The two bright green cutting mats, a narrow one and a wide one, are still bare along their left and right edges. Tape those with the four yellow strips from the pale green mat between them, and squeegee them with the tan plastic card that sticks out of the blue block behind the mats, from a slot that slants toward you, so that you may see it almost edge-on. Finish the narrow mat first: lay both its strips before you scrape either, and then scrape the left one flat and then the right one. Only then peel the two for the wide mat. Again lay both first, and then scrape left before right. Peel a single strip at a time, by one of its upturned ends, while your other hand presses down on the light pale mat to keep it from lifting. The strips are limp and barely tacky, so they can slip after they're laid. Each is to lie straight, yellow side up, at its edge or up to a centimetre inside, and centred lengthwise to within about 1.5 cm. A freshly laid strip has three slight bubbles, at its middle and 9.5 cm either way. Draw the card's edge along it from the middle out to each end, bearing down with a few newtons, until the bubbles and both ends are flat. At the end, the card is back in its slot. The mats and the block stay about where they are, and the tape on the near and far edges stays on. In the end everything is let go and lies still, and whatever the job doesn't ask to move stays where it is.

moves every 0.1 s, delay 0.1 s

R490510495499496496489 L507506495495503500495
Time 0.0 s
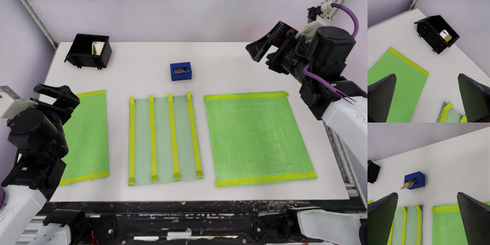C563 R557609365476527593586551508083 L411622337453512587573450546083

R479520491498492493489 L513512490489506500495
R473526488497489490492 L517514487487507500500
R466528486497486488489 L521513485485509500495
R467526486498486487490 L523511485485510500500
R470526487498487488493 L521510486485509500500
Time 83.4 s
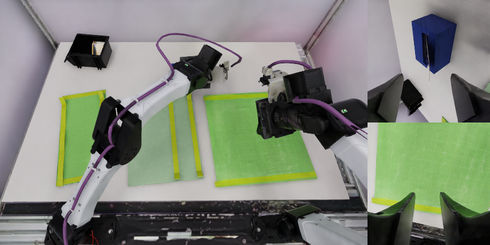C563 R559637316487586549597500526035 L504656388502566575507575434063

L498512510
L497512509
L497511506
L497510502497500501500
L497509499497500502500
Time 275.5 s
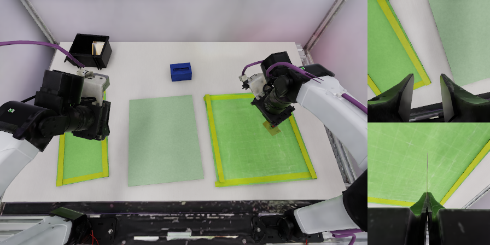C563 R571650326511597521583479552001 L443638317512586550597501474035

R466495531510488494500
R465495531510487493500
R467494529510487493500
R465493530510485493500
R464493532510485493500
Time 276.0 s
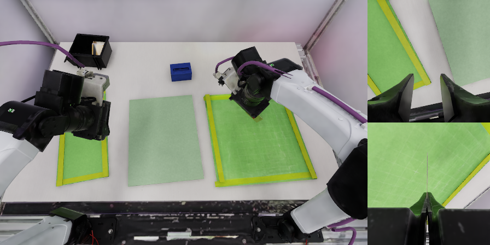C563 R558649336514594531571469563001 L443638317512586550597501474035

R467493531510485494500
R465493531510485494500
R464493531510484493500
R465492530510485494500
R462492531510484494500
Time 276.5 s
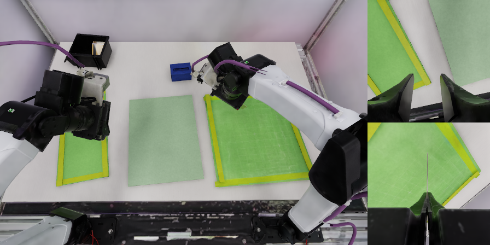C563 R546648346513590542556459572001 L443638317512586550597501474035

R462492530510483493500
R463491530510484494500
R461492530511484494500
R460492531511484493500
R462491530511484494500
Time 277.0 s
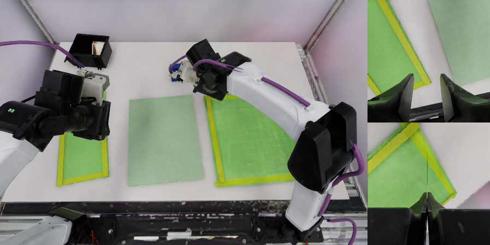C563 R533646356510585551538449577001 L443638317512586550597501474035

R460490531511484494500
R460490530511483494500
R462489529511484494500
R459490529511483494500
R457490529510483494500
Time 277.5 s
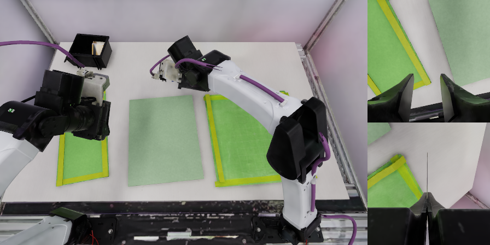C563 R520645367505580560518440578001 L443638317512586550597501474035

R459490528510484495500
R460493528510485495500
R465496525509486495500
R468497523509487496500
R475497517507490497500
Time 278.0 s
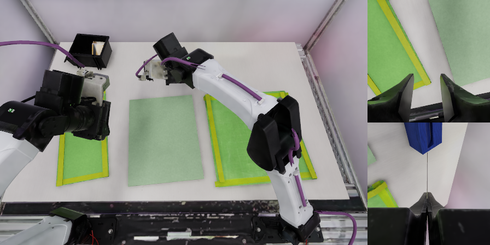C563 R507644377498575567500433575001 L443638317512586550597501474035

R481500513506494499500
R485501511505496501500
R486504510504498502500
R488505509504498502500
R489505509503499502500
